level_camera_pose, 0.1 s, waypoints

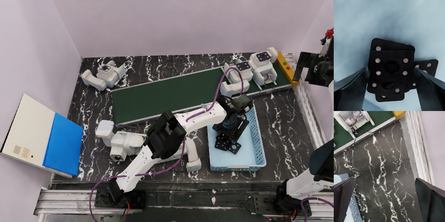R 488 706 557, 19 72 67, 96 0 -28, 89. L 214 945 448, 28 95 17, 77 -11 -63, 64. Camera 968, -4 85 52, 100 5 0
R622677389519572567596500472089 L554736362528595517577489437064

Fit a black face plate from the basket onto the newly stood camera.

R622677389518572567596501473089 L554733363531593519577487437065
